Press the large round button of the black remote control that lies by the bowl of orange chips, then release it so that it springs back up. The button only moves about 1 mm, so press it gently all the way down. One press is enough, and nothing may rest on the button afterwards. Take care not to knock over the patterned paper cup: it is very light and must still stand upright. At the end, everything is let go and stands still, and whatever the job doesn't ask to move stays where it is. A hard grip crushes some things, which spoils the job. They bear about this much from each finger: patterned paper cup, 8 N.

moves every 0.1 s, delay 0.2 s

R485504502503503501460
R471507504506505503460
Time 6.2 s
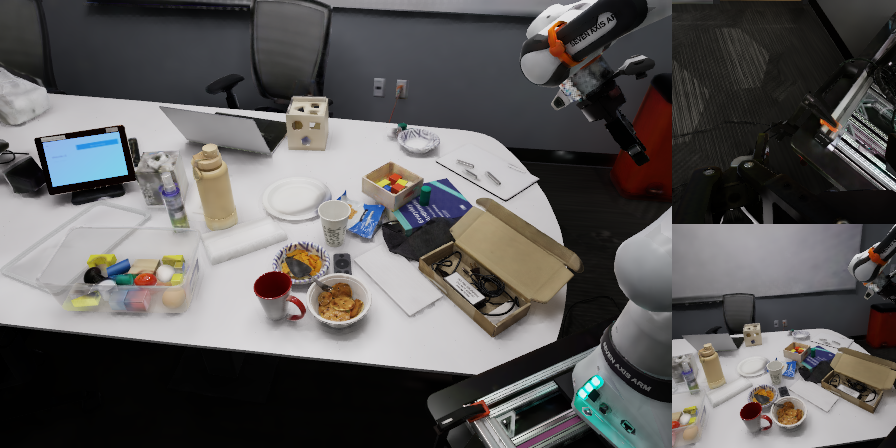C541 R653623434560561447452475416088e618523367

R460509506509507504460
R453510508510508504460
R451510510511509504460
R453510510511510504460
R454510510511510504460
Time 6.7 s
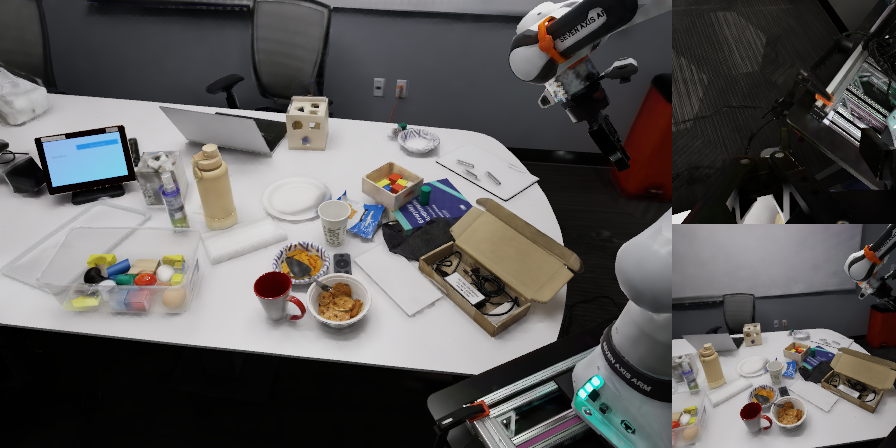C541 R642626435554566448448478417052e617523366

R454511510512511504462
R455511510511510504472
R453512509511510504481
R452512509511510505490
R454511509511510504500
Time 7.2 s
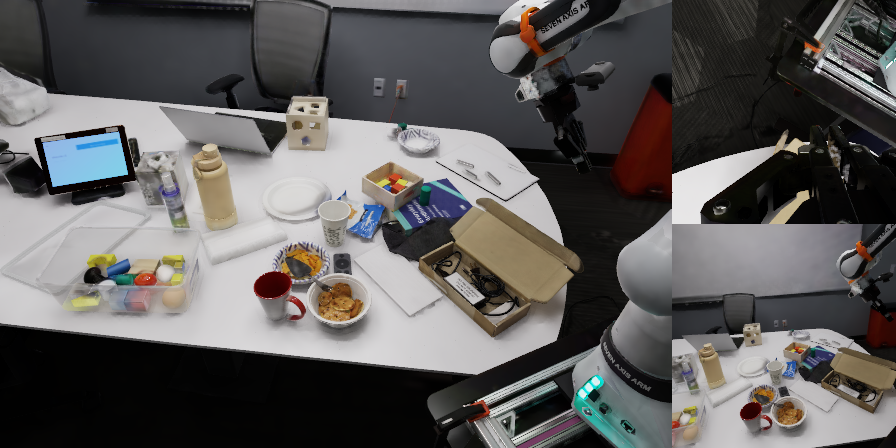C541 R625630437545575452440486421006e615523366

R454512509511510504500
R453512509511511504500
R454513508510510504500
R454514507510510505500
R454516507510511505500
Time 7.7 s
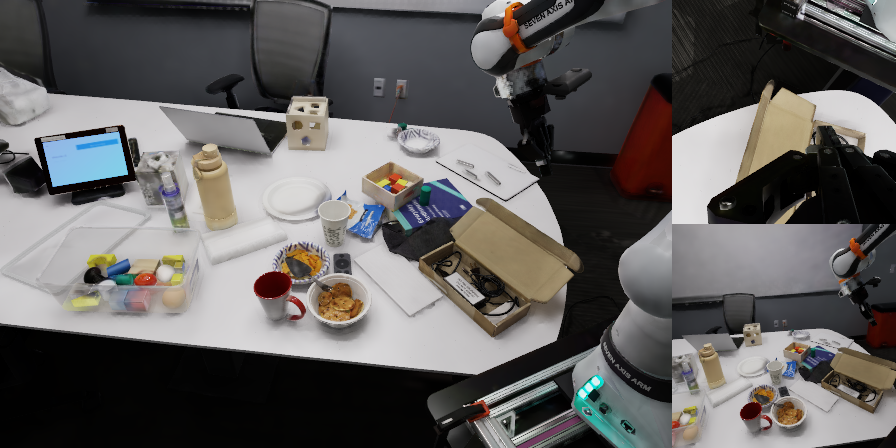C541 R608634440536584458433492427000e613523366

R455516506510511504500
R455517505510511504500
R454518505510510504500
R456517504510510504500
R456518504510510504500
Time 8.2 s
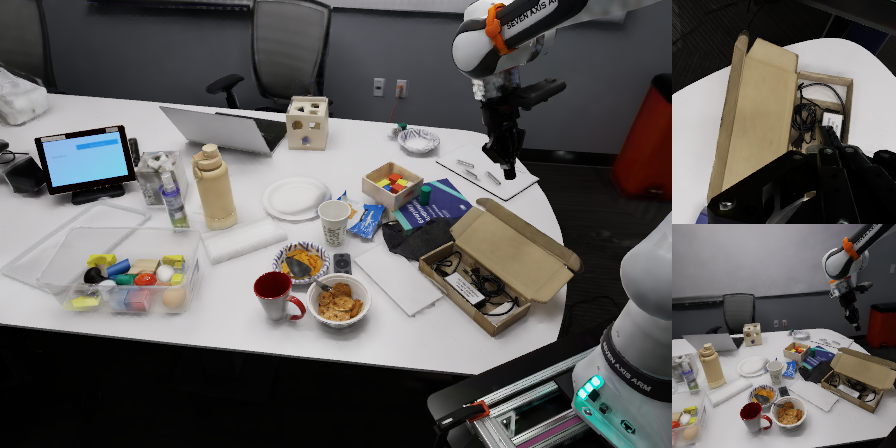C541 R591639444527590466425497434000e611523366

R456518504510511505500
R457518504510510505500
R457518504510511505500
R456519504510511505500
R457519503509510504500
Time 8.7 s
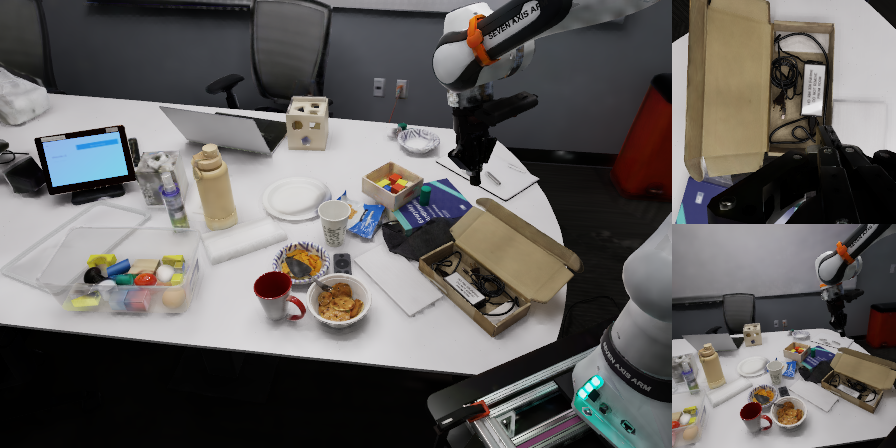C541 R574645446518595476418501442000e609524367

R457520503509510504500
R456521503509511505500
R458521504509511505500
R458522504509511505500
R458522504509511505500
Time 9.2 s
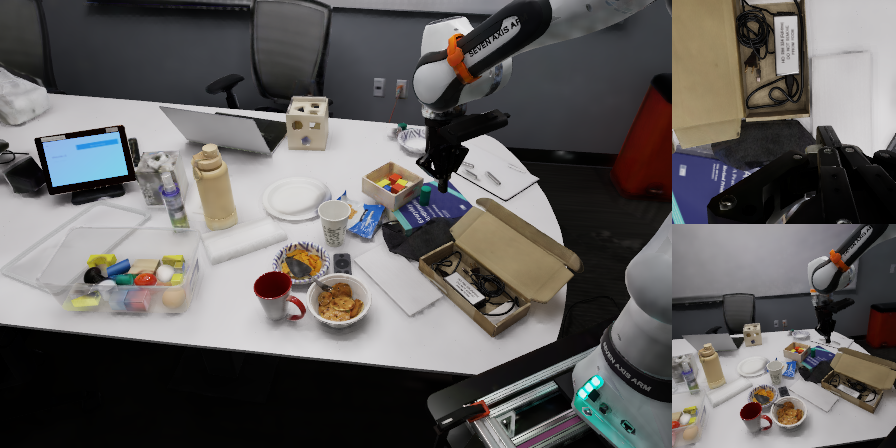C541 R557651448511599487413503452000e605525369

R460522504509510505500
R460523504509510504500
R460525504509510504500
R462525505509510504500
R462526506510509504500
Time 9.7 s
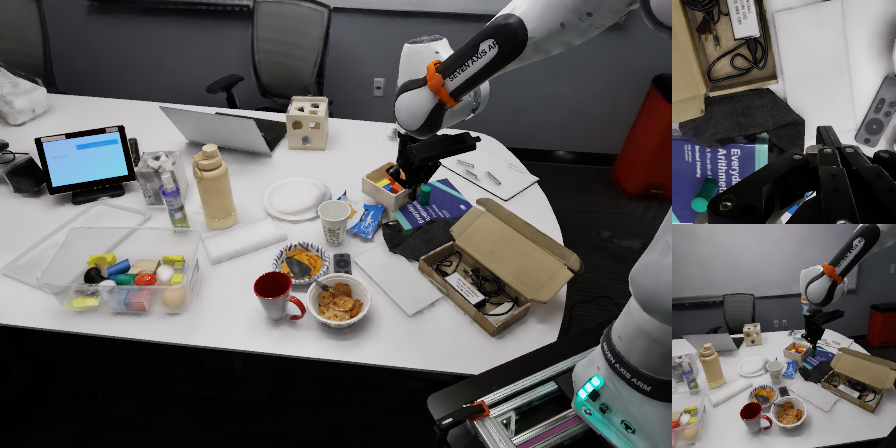C541 R541658450503600498407502463000e600527373

R461527508510510503500
R463527508510509503500
R462529509509508503500
R462530511508508503500
R464530513506507502500
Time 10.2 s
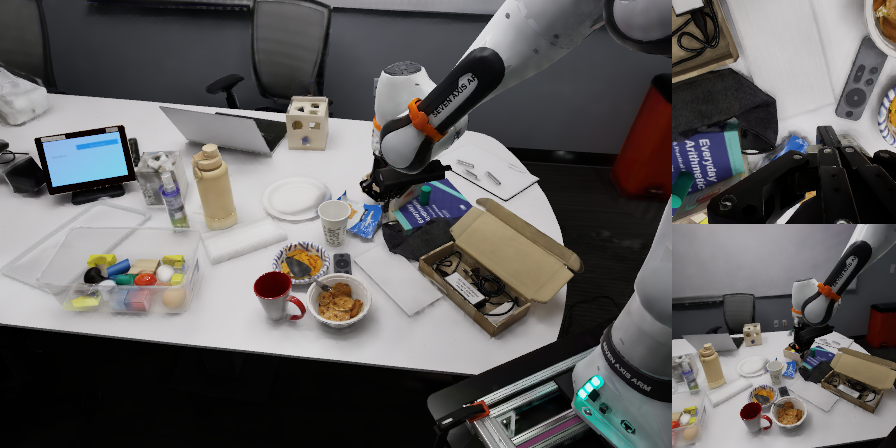C541 R526667451498599510404501473000e593532377

R465533513504505501500
R465536514503503500500
R466537514
R468541514
R471543513
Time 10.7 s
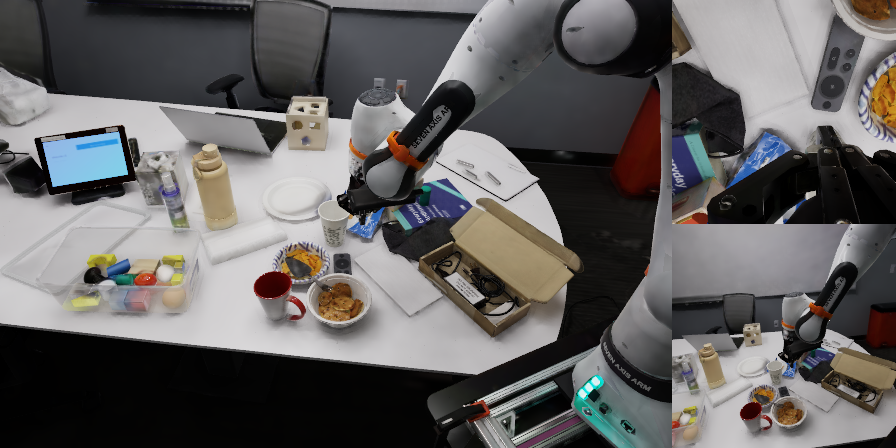C541 R514677452496599516402500479000e583539383

R474542513
R481532511
R487529511
R491525510
R494523509
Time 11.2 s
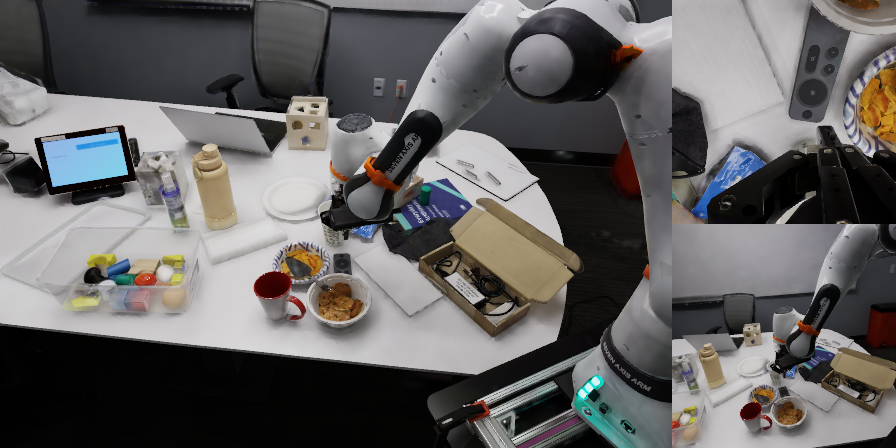C541 R504691453496599516402500479000e573550388

R495521507
R496518506
R496515506
R497514506
R497513506
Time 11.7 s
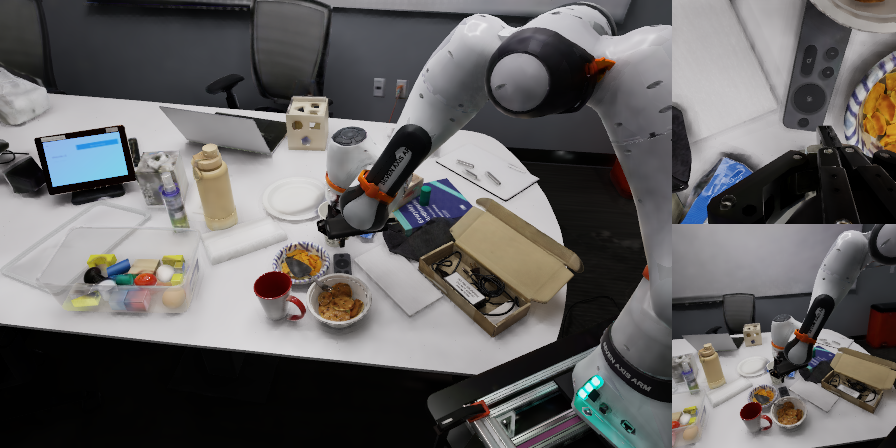C541 R502698454496599516402500479000e570555391

R497513505
R498512505
R498509505
R499506505
R500504505
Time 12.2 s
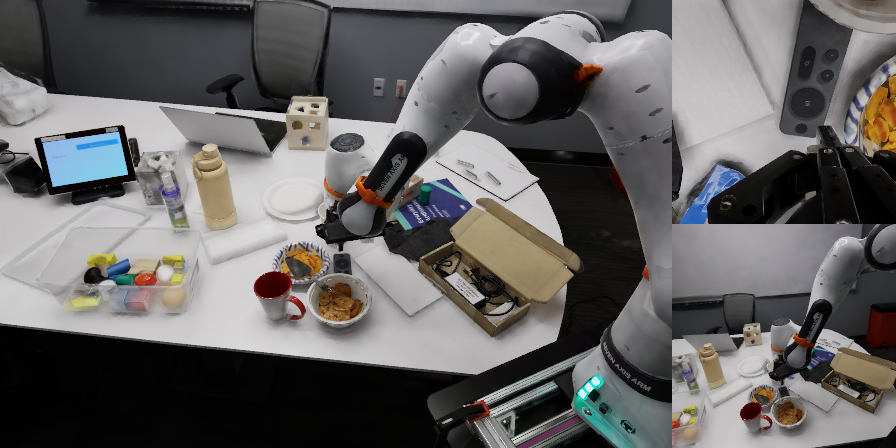C541 R501701455496599516402500479000e568558392

R500503505
R500503504
R500503503
R500503502
R500502501
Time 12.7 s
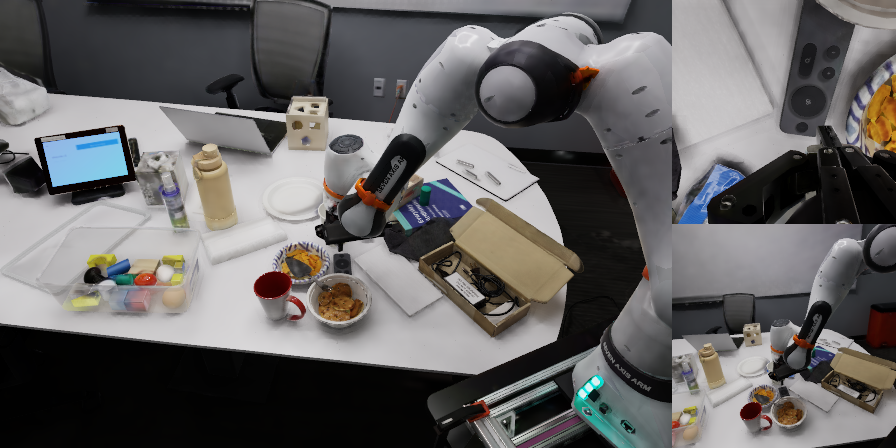C541 R501702455497599517402500480000e568559392

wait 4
R502502500
R503505500
R504507500
R504509499
R504510499
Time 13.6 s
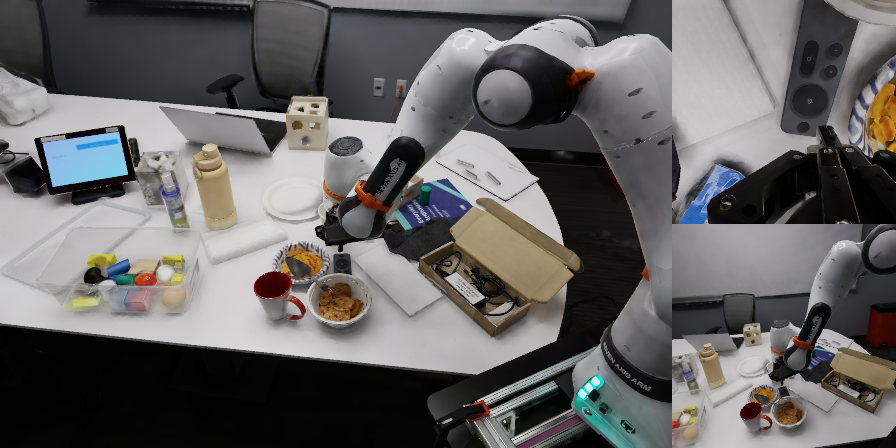C541 R502703456497598517402500480000e567560392

R503509499
R503509500
R502509500
R502508500
R501509500
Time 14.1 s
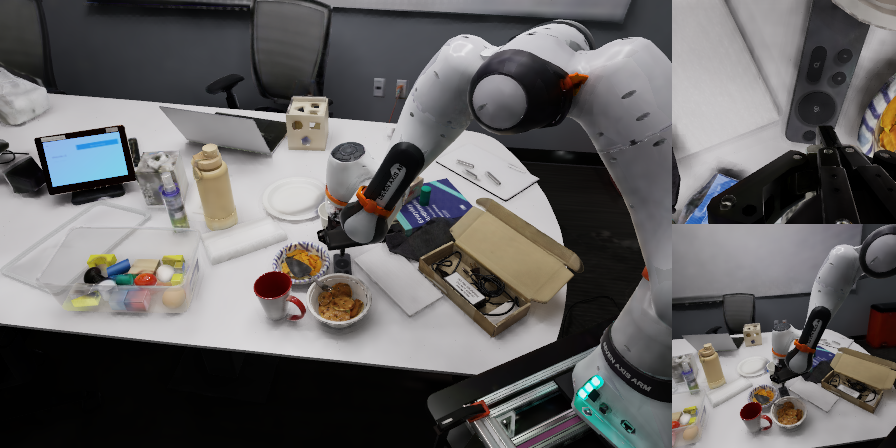C541 R503707456497598517402500480000e566561393

R500509500
R500508501
R499509501
R499509501
R499509501
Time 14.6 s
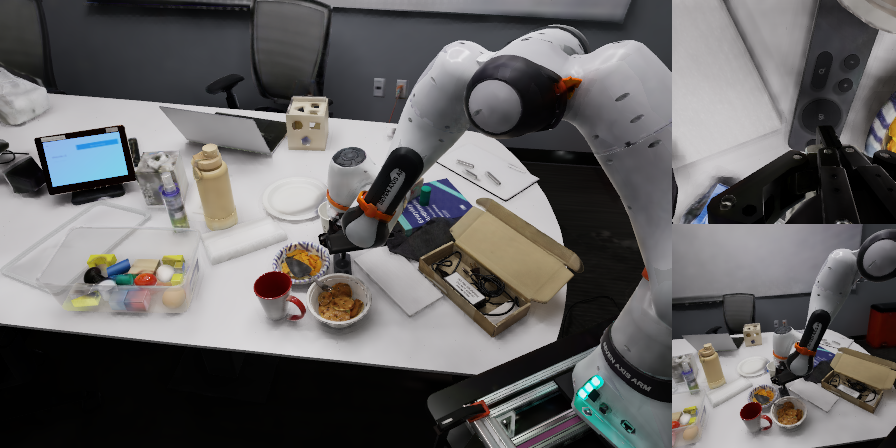C541 R503709456497598517402500480000e566563394

R499509500
R500509500
R500509500
R500509501
R499509501
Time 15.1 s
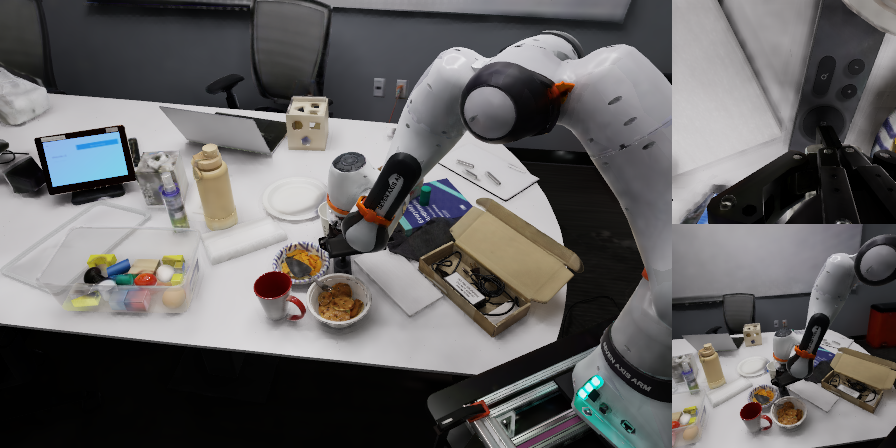C541 R503713456497598517402500480000e565566394

R499509501
R499509501
R499509501
R500511500
R500514500
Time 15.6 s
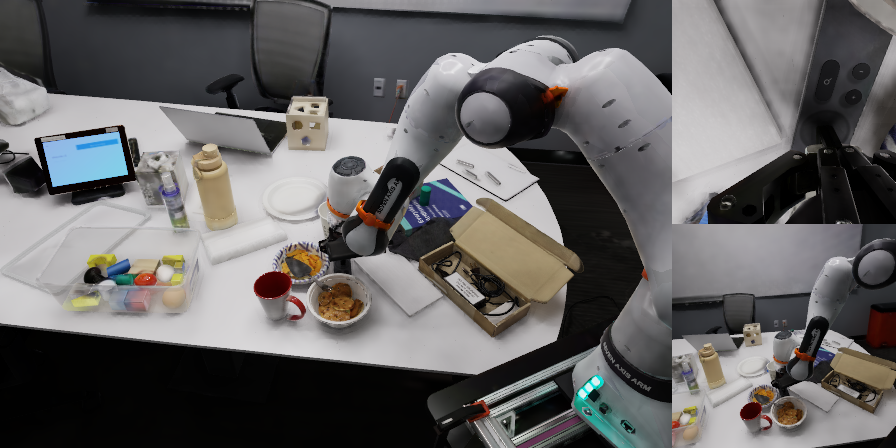C541 R503715456497598517402500480000e564567395

R500500500
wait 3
R501498499
R501496499
R501489499
R501483499
R502466497
R503451495
R507434489499500499540
R511421482498500498540
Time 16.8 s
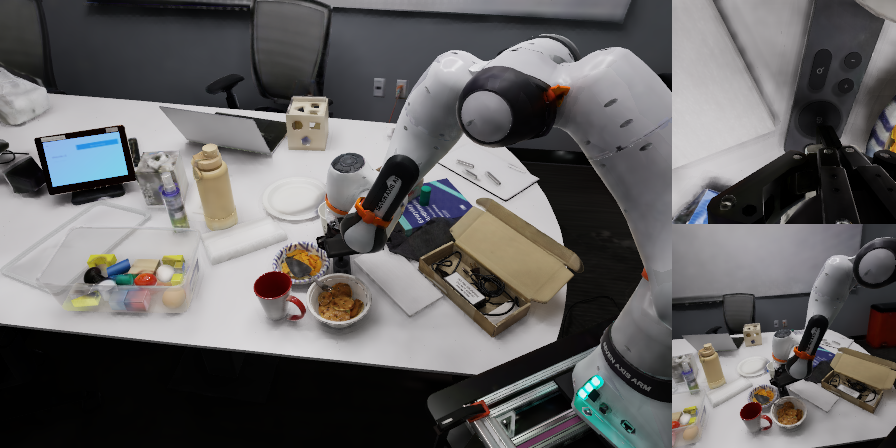C541 R501710458495598519402499480000e565564393

R515419474497500497540
R517421469497500497540
R518445471496499498540
R517468475496499498540
R516487480496500498540
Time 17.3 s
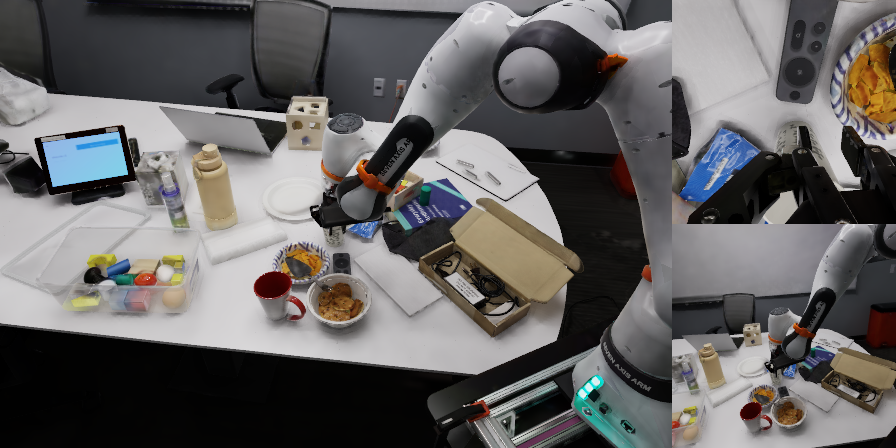C541 R500687457495598521402499480035e571551387

R514497484496500498540
R512500486496500498532
R510498488497500499523
R507496490497499499514
R505494493498499499505
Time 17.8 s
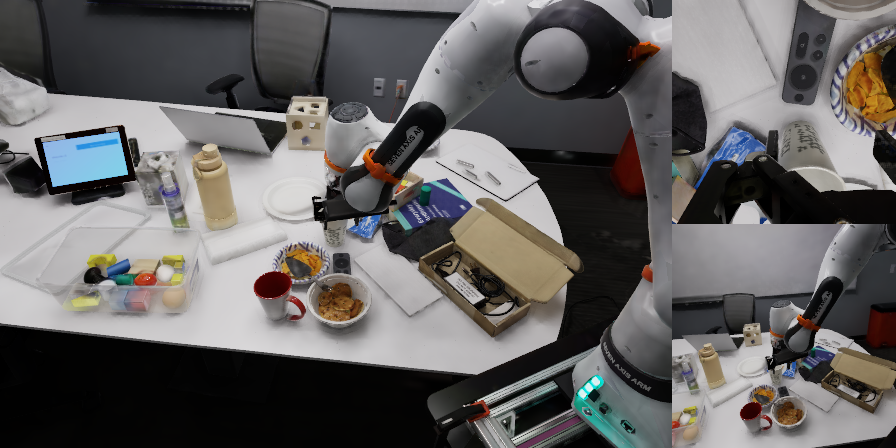C541 R503683453496598519402500481083e575545384

R503494496
R502496499
hold
R500502502
R499503502
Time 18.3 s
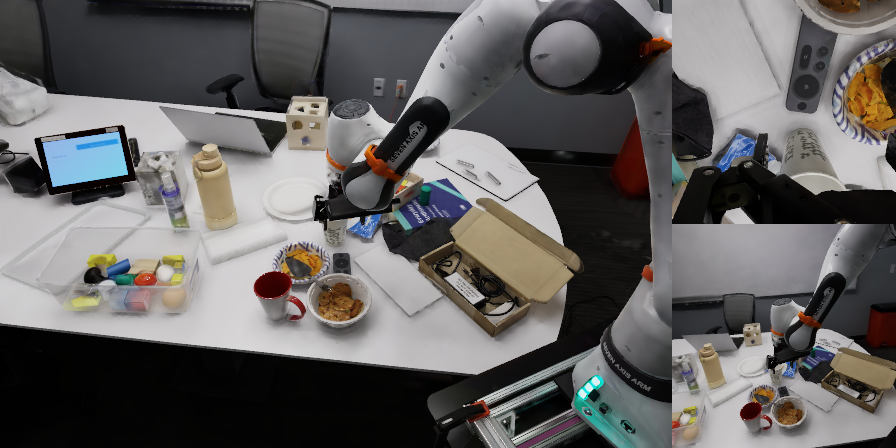C541 R504680451497598518402501480088e576544383

R498502501
R498502501
R498502501
R498502501
R498502502
R498502502
R498502502
R498502502
R498502502
R498501502
R497500502
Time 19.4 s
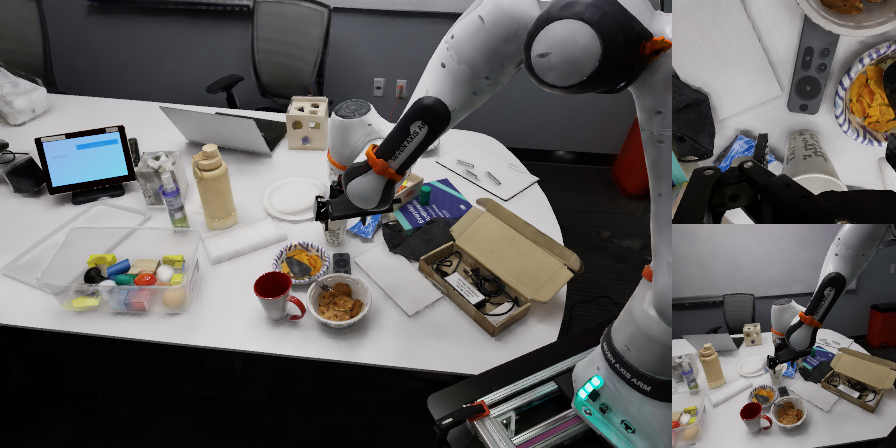C541 R504681451497598517402501480088e576544383

R497500502
R498500502
hold
hold
hold
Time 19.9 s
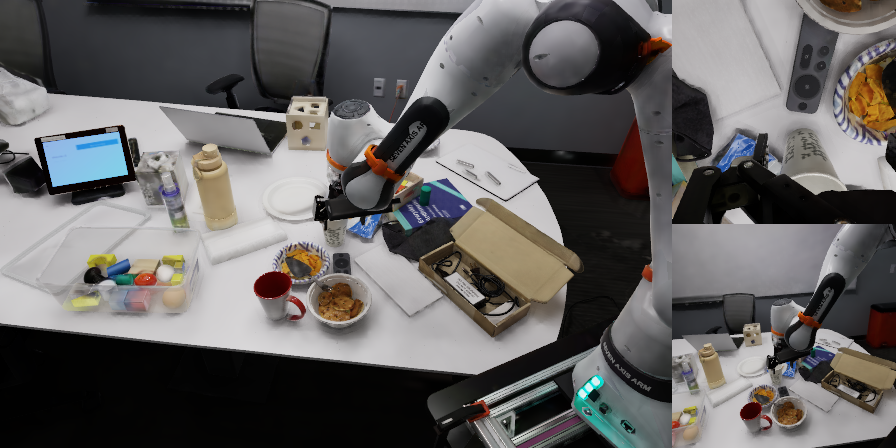C541 R504681451497598517402501480088e576544383

hold
hold
hold
hold
hold
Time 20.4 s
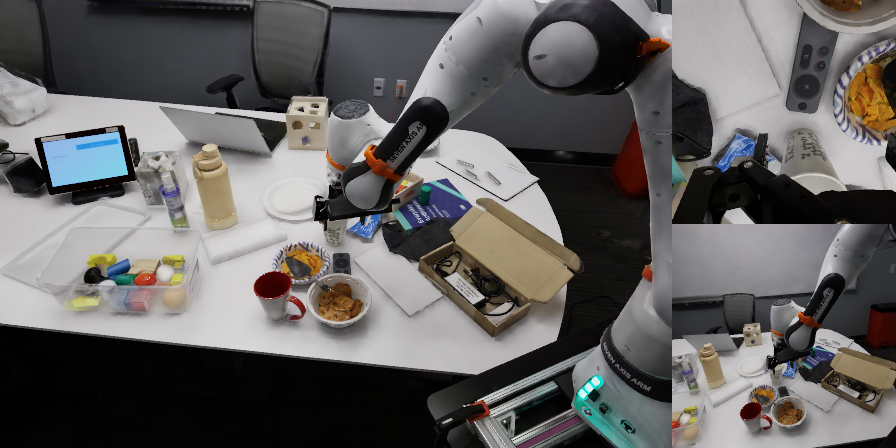C541 R504681451497598517402501480088e576544383

hold
hold
hold
hold
hold
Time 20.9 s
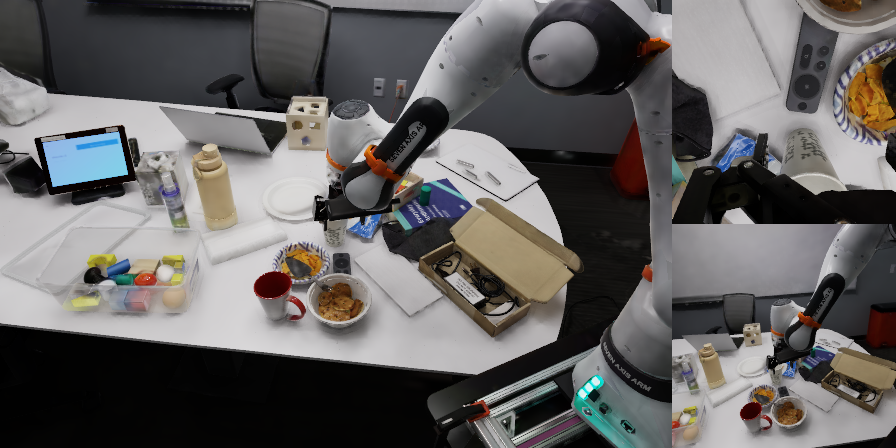C541 R504681451497598517402501480088e576544383

hold
hold
hold
hold
hold
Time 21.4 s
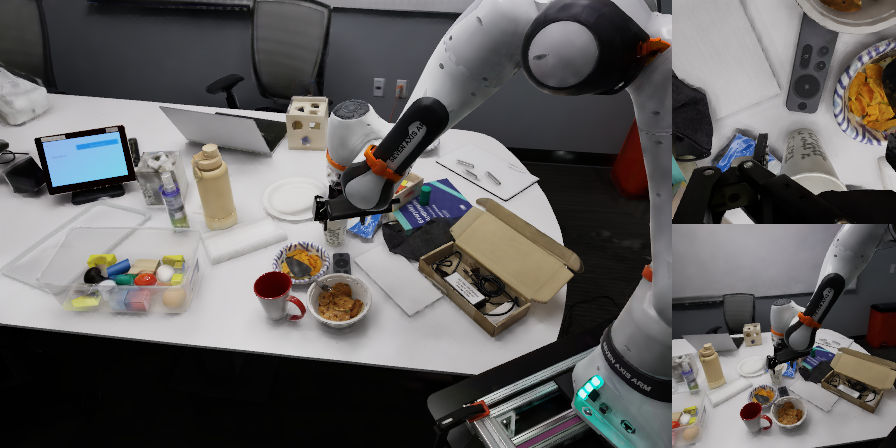C541 R504681451497598517402501480088e576544383

done
